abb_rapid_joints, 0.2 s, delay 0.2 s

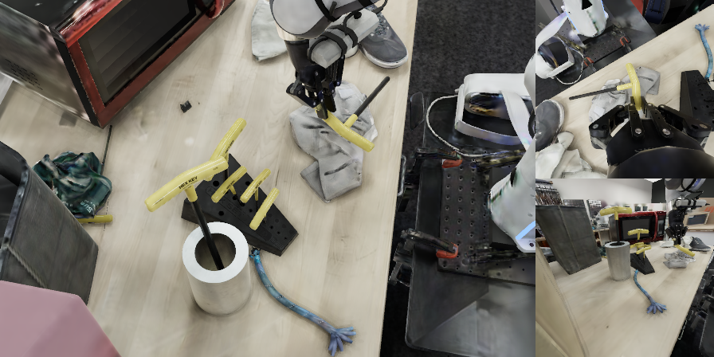R joints 46 7 -60 -130 17 109 8, 415 -50 101, -34 27 -90, 54 84 5, 19. Camera 393 650 1026, 9 -50 -86, -98 -18 -1
MoveAbsJ [46.5,7.2,-60.1,-130.0,16.9,109.3,7.8], vmax, fine, tool0;
g_MoveTo 18.5;

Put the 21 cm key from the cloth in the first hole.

MoveAbsJ [32.0,14.4,-60.2,-115.9,42.0,94.7,-6.0], vmax, fine, tool0;
g_MoveTo 0.0;
